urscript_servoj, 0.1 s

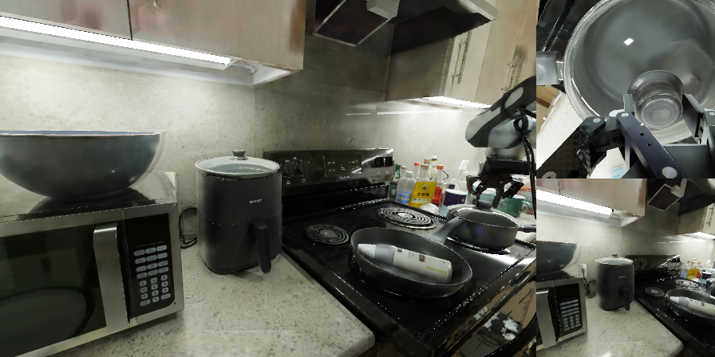R joints -34 29 -17 -89 9 129 -2, 502 -545 189, 13 -15 -98, 76 65 0, 48. Camera 163 451 423, 88 -42 -22, -42 -91 3
servoj([-0.5871, 0.5104, -0.2885, -1.5589, 0.1653, 2.2543, -0.0264])
rq_move(116)

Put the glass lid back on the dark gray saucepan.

servoj([-0.5868, 0.5066, -0.2888, -1.5571, 0.1643, 2.2496, -0.0253])
rq_move(36)
